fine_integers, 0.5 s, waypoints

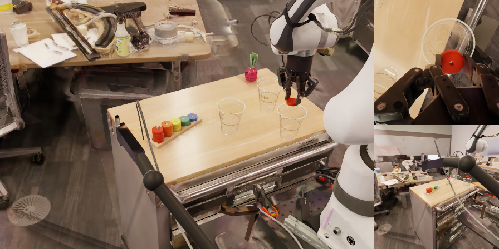R 424 -121 156, 0 1 -100, -93 -36 0, 36. Camera -492 669 913, 73 -34 -59, -42 -91 0
42397,-12093,15649,-25893,17723,92,3603

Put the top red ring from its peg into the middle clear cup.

43791,-13317,12287,-25758,17807,-392,2592
